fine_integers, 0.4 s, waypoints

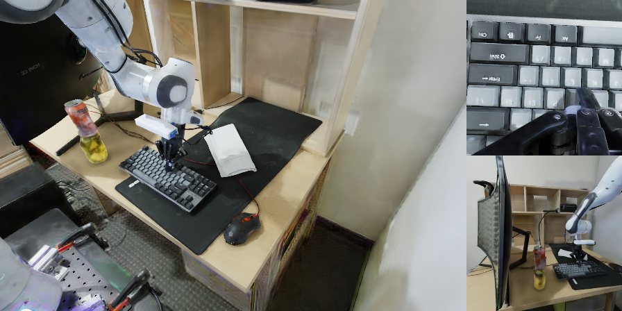R 475 62 55, -37 0 -93, 0 100 0, 0. Camera 89 -491 632, 62 46 -64, 58 -81 -1
47457,6159,5471,21,-27615,-39,11

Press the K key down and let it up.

45130,7691,5671,-312,-27649,-56,0
